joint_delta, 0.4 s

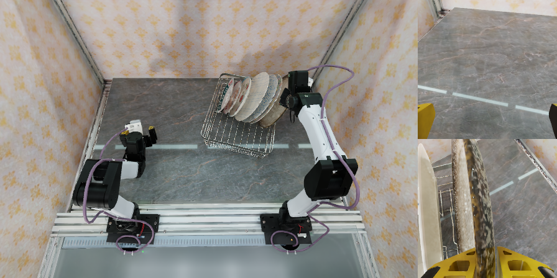R joints 2 93 89 -46 17 25, 433 -329 239, 62 -25 -74, -45 -89 -7, 10. L joints -2 88 21 44 -16 -6, 381 315 87, 91 20 -37, 21 -98 0, 93. Camera -153 21 971, 49 -2 -87, -1 -100 2

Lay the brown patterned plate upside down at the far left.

R501506507492496487490
